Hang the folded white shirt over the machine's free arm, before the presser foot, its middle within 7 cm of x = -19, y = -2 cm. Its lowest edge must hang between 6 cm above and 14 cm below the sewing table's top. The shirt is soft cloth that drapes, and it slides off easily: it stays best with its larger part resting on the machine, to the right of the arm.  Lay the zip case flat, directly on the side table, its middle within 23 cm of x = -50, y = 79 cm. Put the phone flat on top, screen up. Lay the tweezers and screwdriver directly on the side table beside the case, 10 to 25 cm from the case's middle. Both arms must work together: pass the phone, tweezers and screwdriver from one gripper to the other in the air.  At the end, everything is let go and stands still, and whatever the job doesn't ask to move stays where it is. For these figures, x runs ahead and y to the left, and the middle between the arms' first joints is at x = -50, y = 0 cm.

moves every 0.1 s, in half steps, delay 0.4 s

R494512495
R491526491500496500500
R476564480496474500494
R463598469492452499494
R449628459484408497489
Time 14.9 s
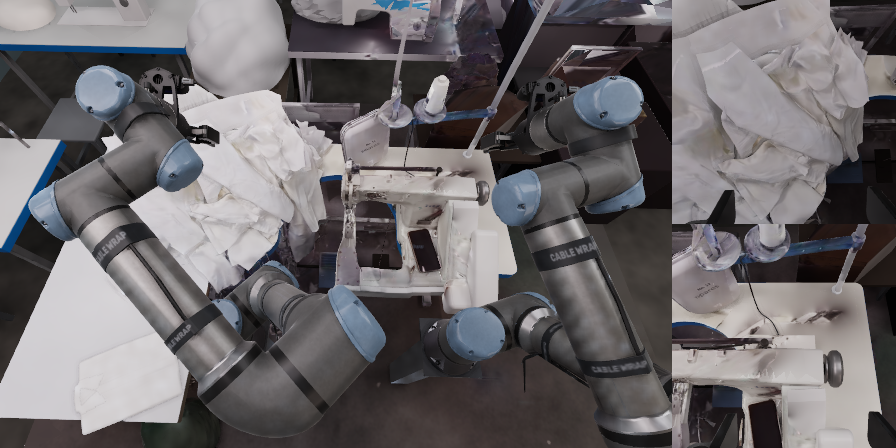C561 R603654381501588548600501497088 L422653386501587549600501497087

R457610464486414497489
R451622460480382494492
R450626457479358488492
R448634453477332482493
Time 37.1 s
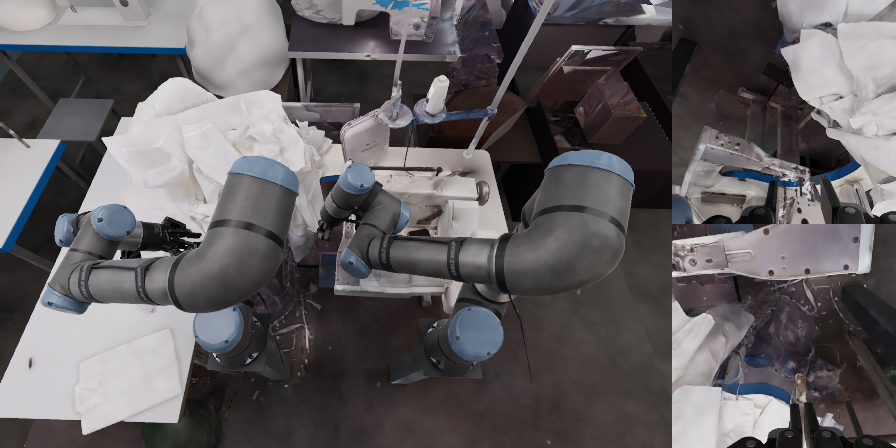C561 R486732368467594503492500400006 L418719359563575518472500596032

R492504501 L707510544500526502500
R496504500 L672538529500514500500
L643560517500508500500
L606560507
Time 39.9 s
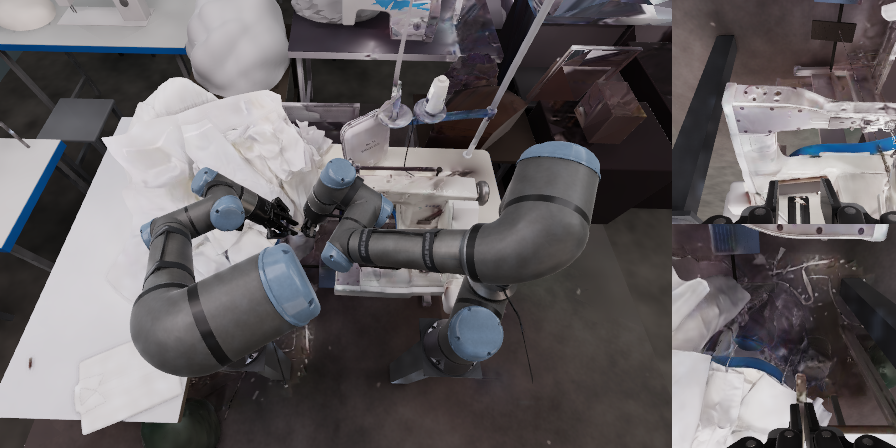C561 R480732369466594501496500400006 L474732369565576497504500600020

L500500500500500500495
R500500500500500500520
R502500500500500500520
R502500500500500500520
R502500500500500500520
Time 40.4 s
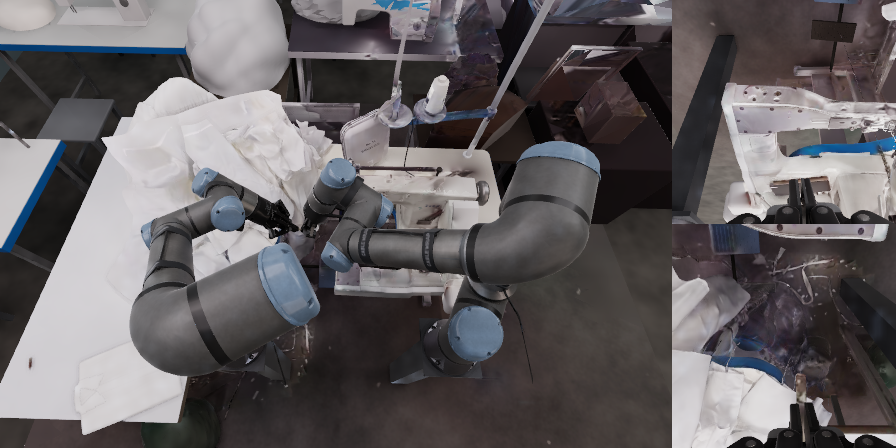C561 R480733369466594501496500400006 L474732369565576497504500600005

R514494499500500500516 L488494501
R526488498 L478486502
R563476495 L442470501
R597466492 L412454500
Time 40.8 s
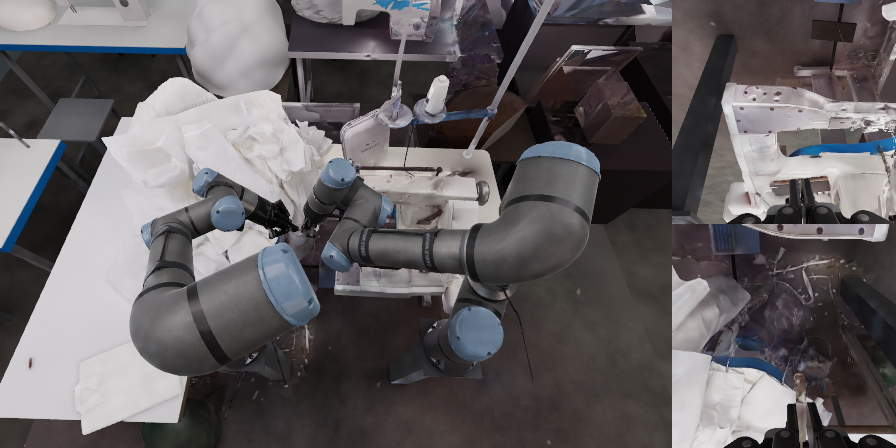C561 R480732369466594501496500400026 L474732369565576497504500600004

R642470480500518500500 L364450490500498500496
R677478469500536500500 L327450479
R700492459500582496493 L295470460500490500496
R715506455501624494493 L272488444500484500496
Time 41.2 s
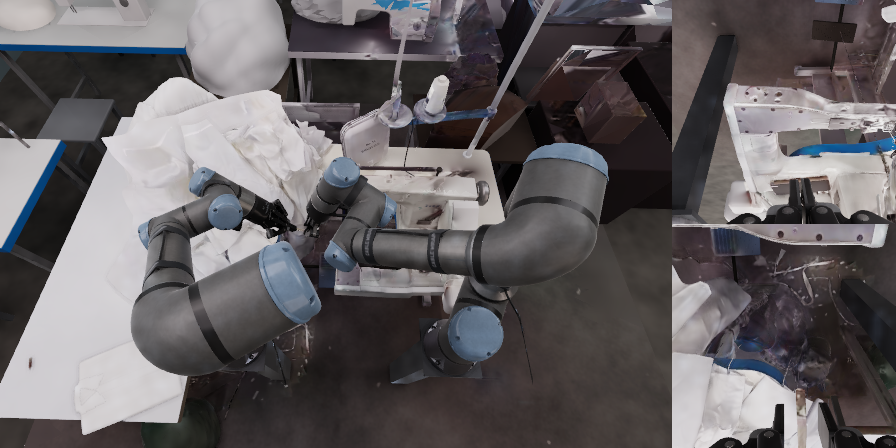C561 R484730369466594501496500400026 L470730369565576497504500600004

R709518454499658492490 L259504433500474500496
R692526459499676492490 L252516424500464498496
R647526469498646496494 L309514439500470498496
R643532472498660496495 L307518435500462498496
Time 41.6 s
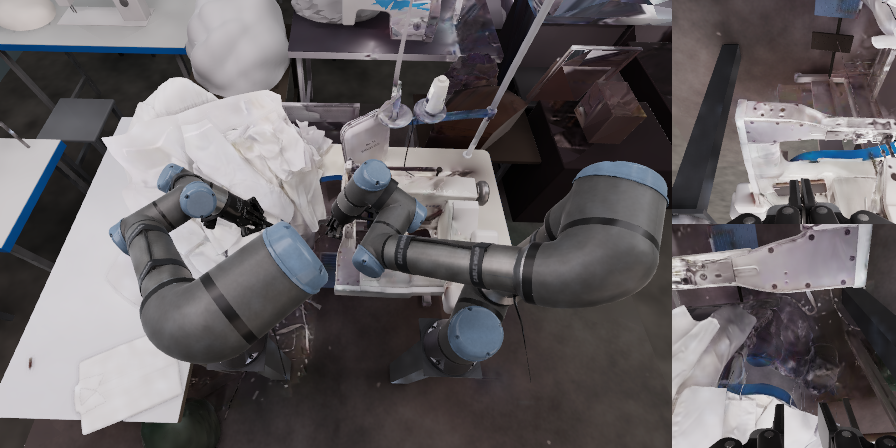C561 R509728365470595511468500405025 L445725366565576499500501600004

R643538472496674496500 L301520432500454498496
R645546473494690495500 L282526427502442498496
R651552471494704495500 L264530419502432498496
R657560470492718495493 L257536408502424498496
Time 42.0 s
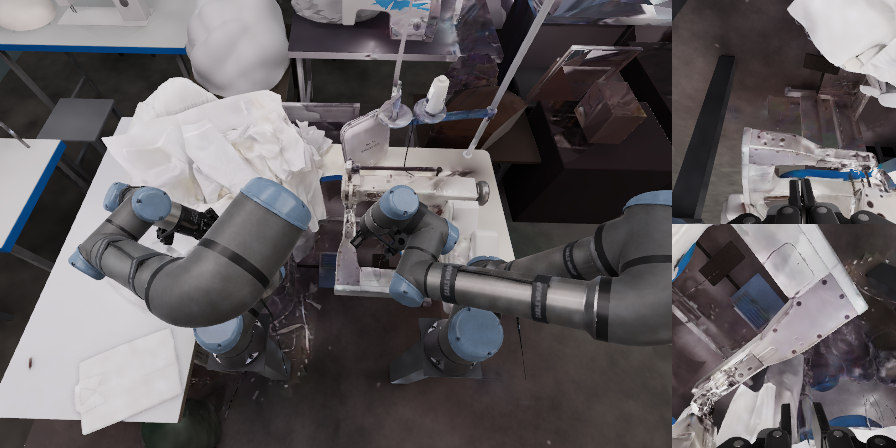C561 R528731360484596524418501442016 L419727358565576509486501599004

R666568466492730497495 L254540400502418498496
R676580463490742497492 L255546390502412498496
R686592462490752499492 L257550382502408498496
R702608458490752501491 L262554373502404498496
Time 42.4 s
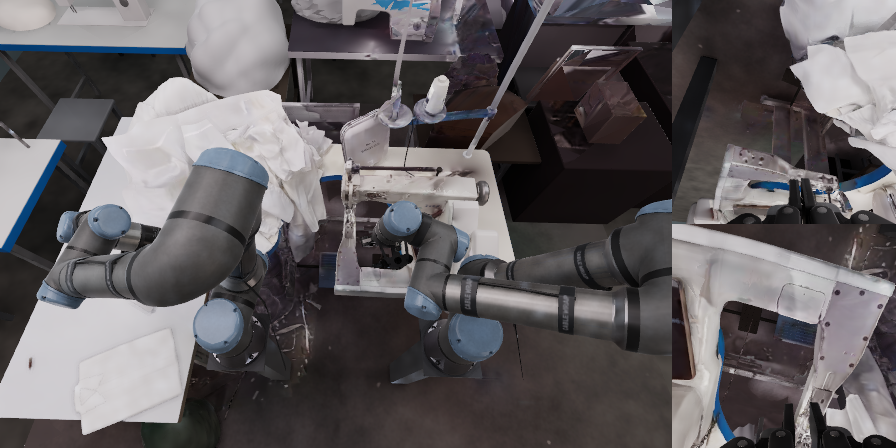C561 R542735358502597526400501504015 L392731350561575526460500592004

R717622453490750503494 L265558365502402498496
R715632453492712501492 L272564356502402498496
R703634452494668501494 L276568350504402498496
R662626458496606502495 L283572340504404498496
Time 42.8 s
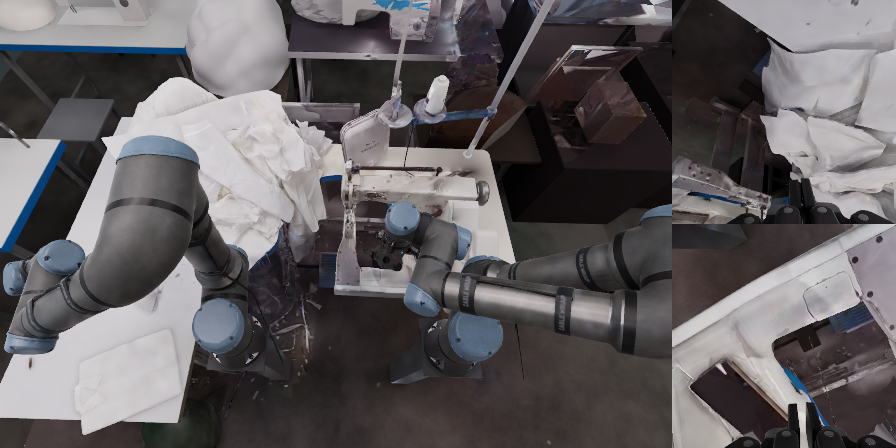C561 R557742355517597515427502568008 L366736338550574545433500574004

R624618465498560500500 L290576335504408498496
R585596473500530500500 L294578329504412498496
R556576481500514500500 L298580326504416500496
R533550487500506500500 L303582324504422500496
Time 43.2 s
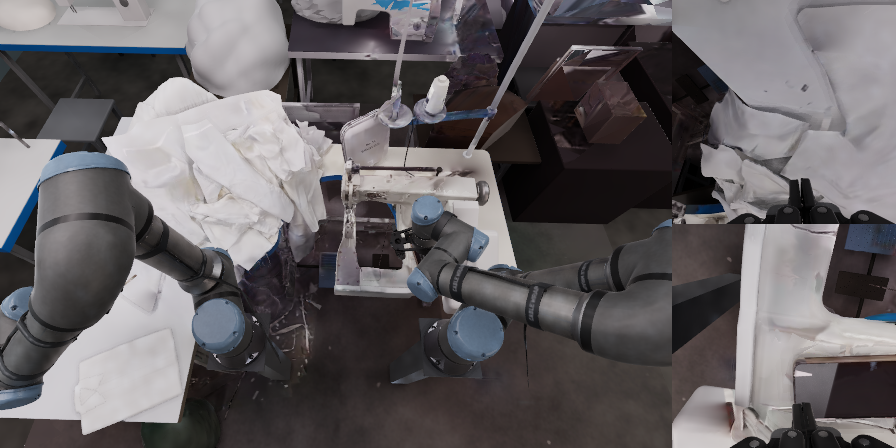C561 R584760350520598494506505600001 L336745319525573564407500536004

R519530492 L303582322504428500496
R510516495 L305584322502436500496
R504508498 L305584322502444500496
R502504498 L308586327502454500496
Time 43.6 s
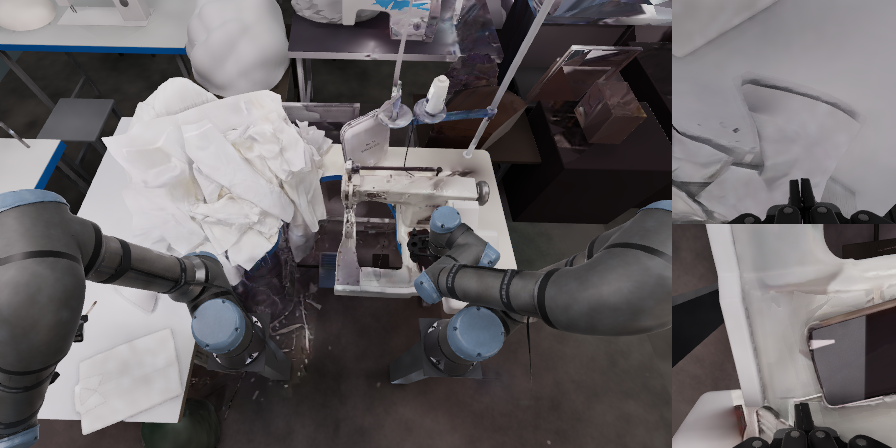C561 R592769347519598492515505599000 L311754299501572570400500502004

L312588331502464502496
L328598350502476502496
L345608368500484502496
L374618403500492500496
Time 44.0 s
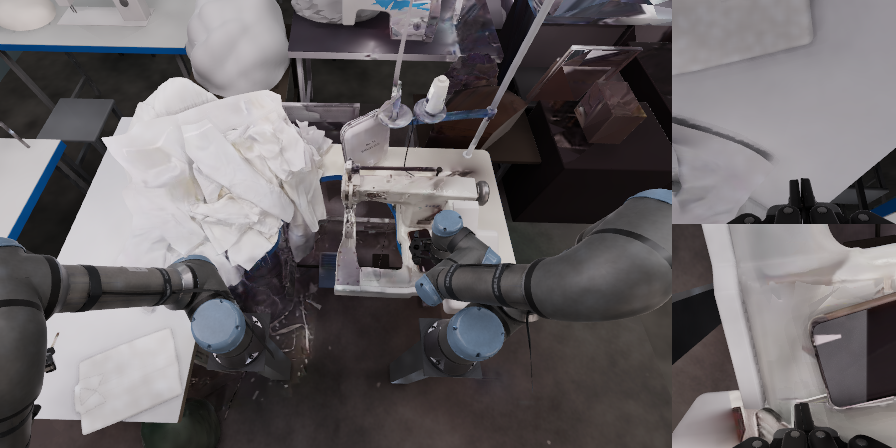C561 R593771347519598492515505599000 L290763281486571569402501479004

L398626429
L424624453
L442618471
L461598483
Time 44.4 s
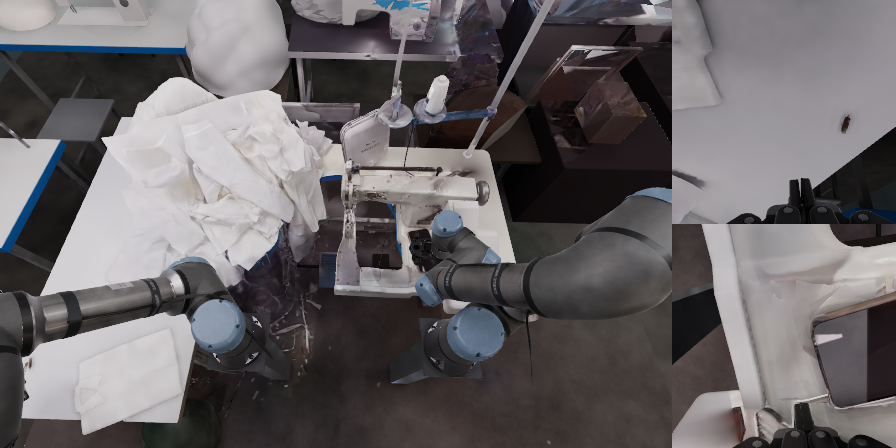C561 R593771347519598492515505599000 L270775263479571567405500470004

L477576490
L486550495
L492530497
L496516500
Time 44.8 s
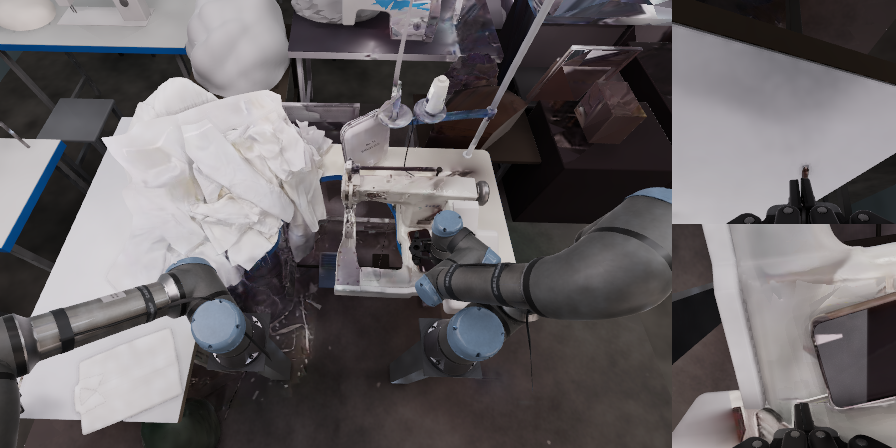C561 R593771347519598492515505599000 L261790258479571567405501469004

L498508500
hold
hold
hold
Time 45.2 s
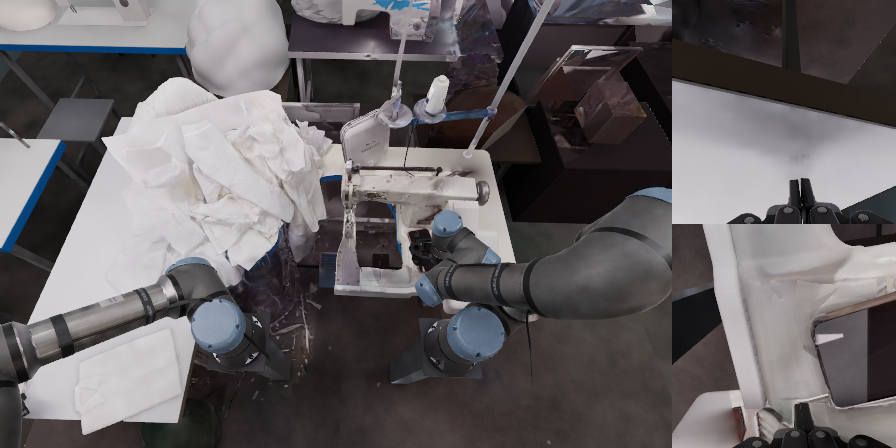C561 R593771347519598492515505599000 L260796257479571567405501469004

hold
hold
R498510502 L500498500500500500522
R498520504 L500498500500500500522
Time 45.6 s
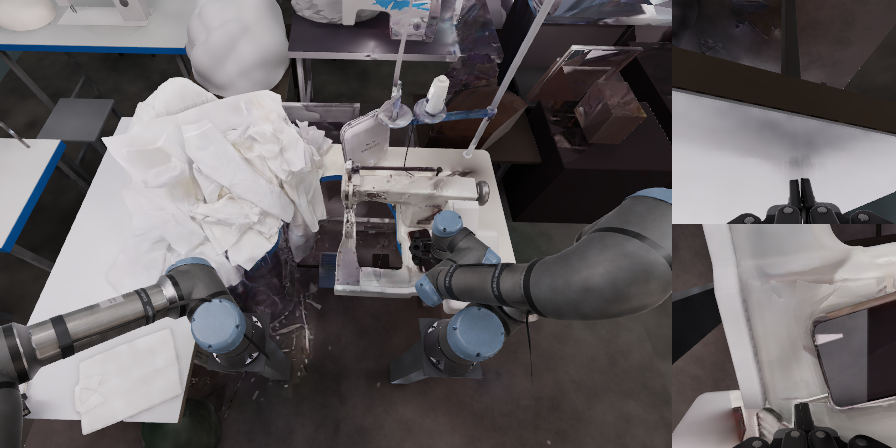C561 R593771347519598492515505599000 L260796257479571567405501469004

R498532504 L500498500500500500522
R500540502 L500498500500500500522
R500542500 L501488494500500500513
R500538498 L503476488
R494528501 L510448477
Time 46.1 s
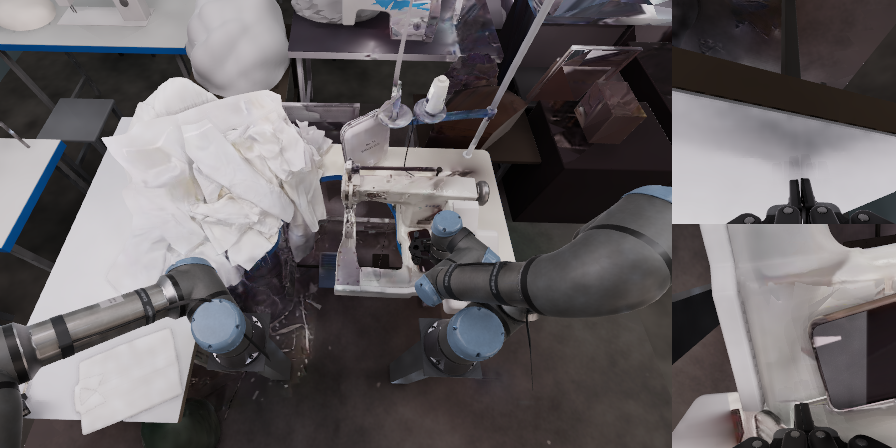C561 R593773347519598492515505599000 L260796257479571567405501469020

R485518507 L517424465
R471512506 L537408465496500500500
R459506506 L555400467492498497500
R451504506 L588408480465496489511
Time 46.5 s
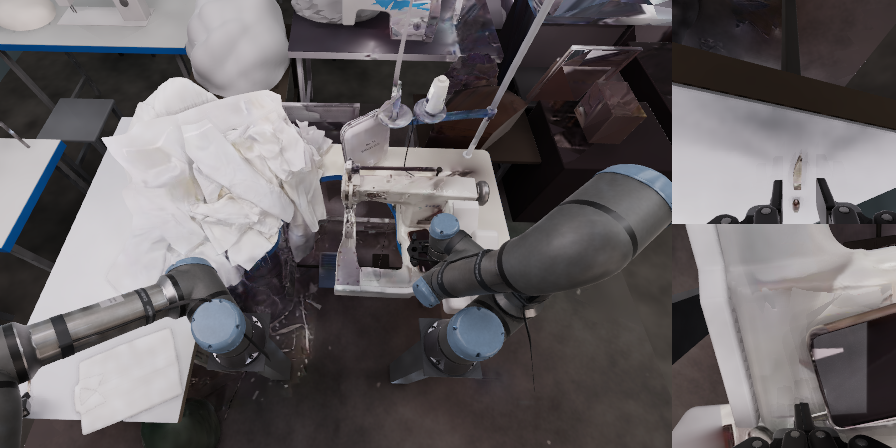C561 R592777348519598492515505599000 L260793256479571567405501469026

R447502503 L613416492438494478511
R446502503 L635426500404492468518
R445500505 L648430507381490459518
R445500507 L648440509387490460517
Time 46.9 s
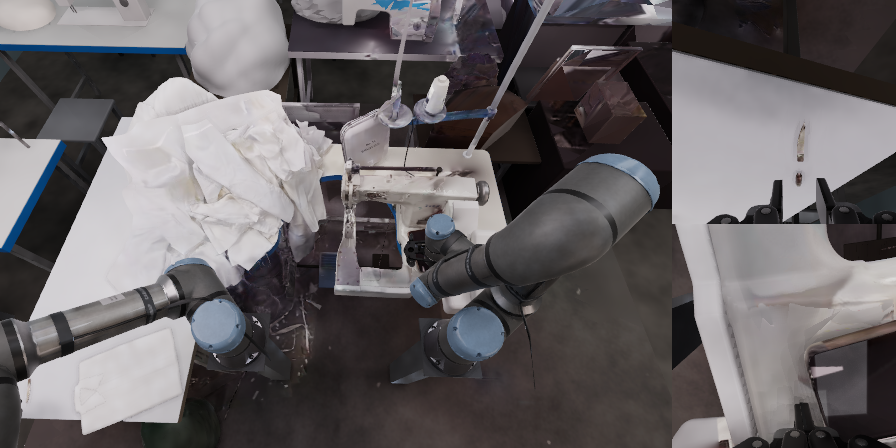C561 R589778349519598492515505599000 L264783253479573565405500469026

R445500509 L644446509399490465514
R445500511 L622474507428492478510
R445502513 L604500507453494486508
R451502514 L574534504473496492500
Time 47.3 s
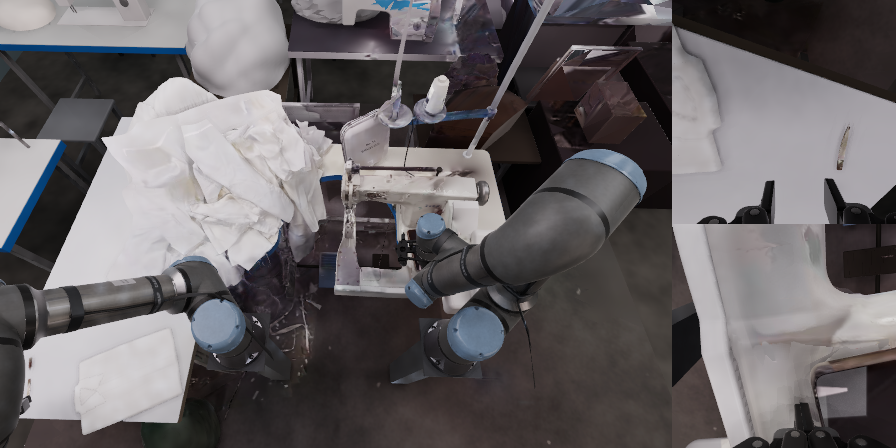C561 R582778349519598492515505599000 L283774254492596526406502466043

R457502514 L552562505486498497500
R469488507 L530564503492498497500
R480474502 L518562502
R492448501 L510546501
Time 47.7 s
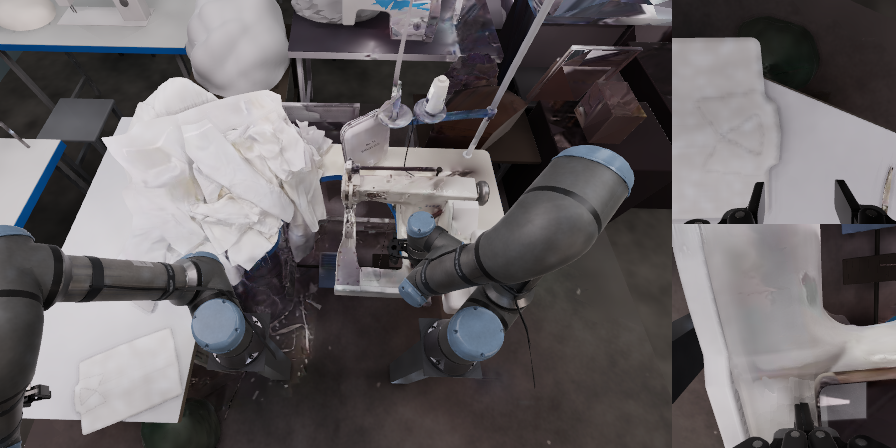C561 R575778351519598492515505599000 L296773255499600502407500463052

R498426504 L506530501
R507422517501462506527 L504518500
R513424531501422510527 L502512500
R519438540501376516540 L502508500
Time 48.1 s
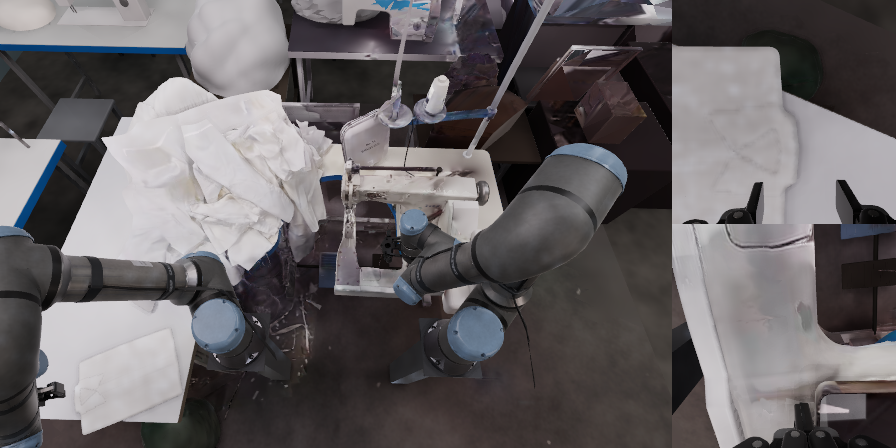C561 R572776352519598492515505599000 L298779255500600500407500463052

R518452546500340522540
R518466544496328524540
R515478535496354520538
R513482533494346520528
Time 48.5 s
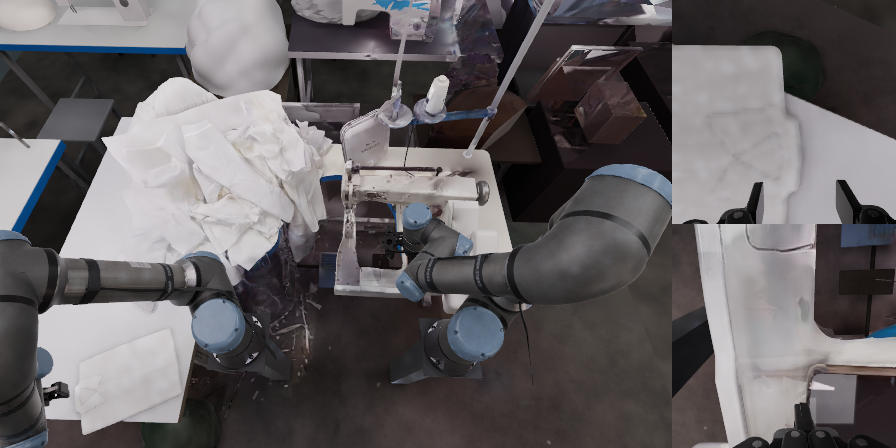C561 R573766355517599497488505599015 L299781255500600500407500462052

R512486527495376516520
R515488535491370513540
R518488546489362513531
R518508546489390509527
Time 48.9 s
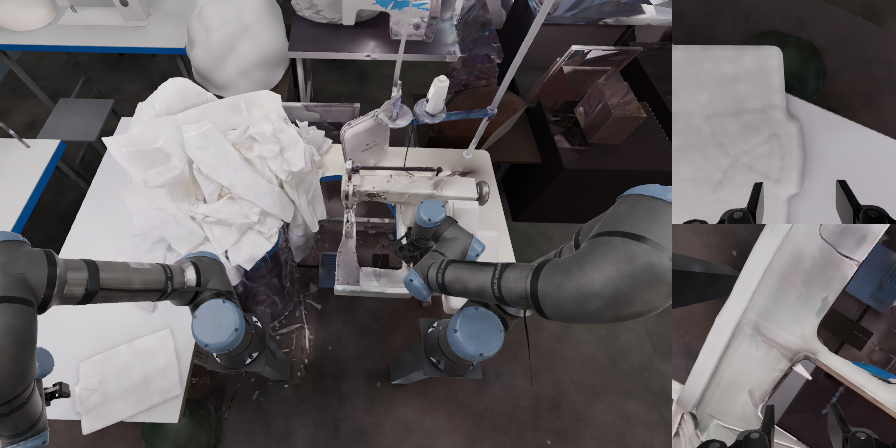C561 R575763359509600503439503579044 L299782255500600500407500462052

R518528546491420507527 L498496500
R513538533495452506520
R508544521498474504505
R505534510500488502500
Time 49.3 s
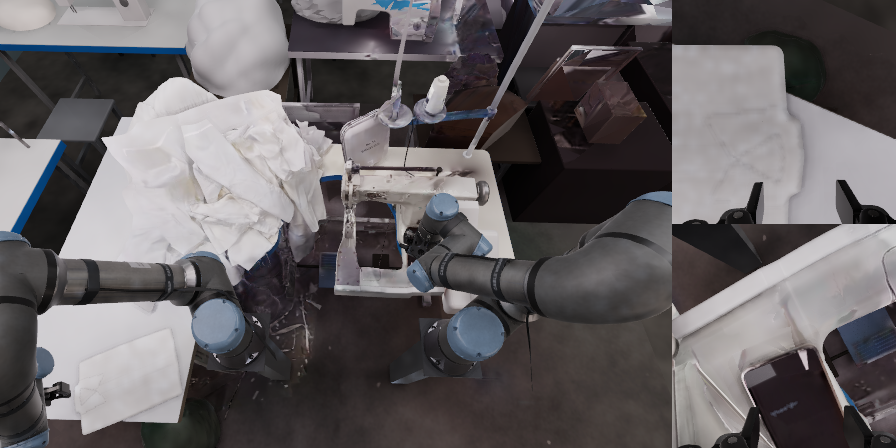C561 R577762364502600501405501532075 L299782255501600500407500462052

R502524504
R502516500
R502510498
R502506498
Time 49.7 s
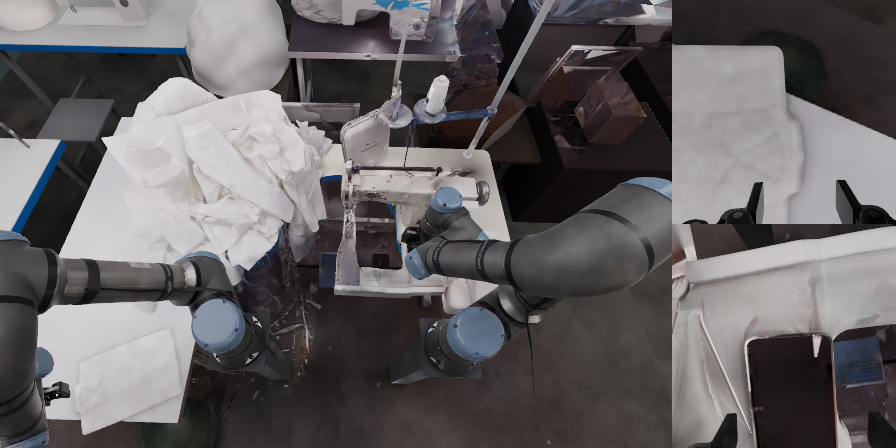C561 R578766367500600500401500517088 L299781255501600500407500462052

R502504498
hold
hold
hold
